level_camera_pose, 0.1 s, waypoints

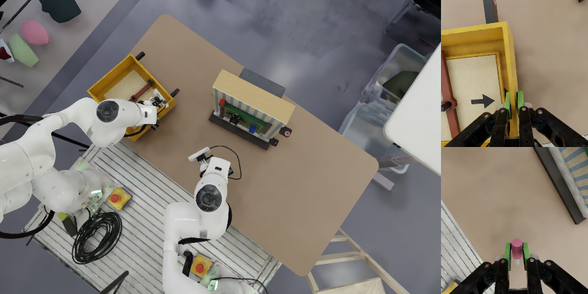R -18 1103 47, 5 97 22, 87 -15 48, 16. L -281 1188 288, 19 97 18, 68 0 -73, 7. Camera 1267, 0 99 14, 100 0 0
R496776262505597522587485548016 L430797322519597518568500427007

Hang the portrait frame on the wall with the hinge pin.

R496776261505597522587485548000 L429795322519597518568500426000
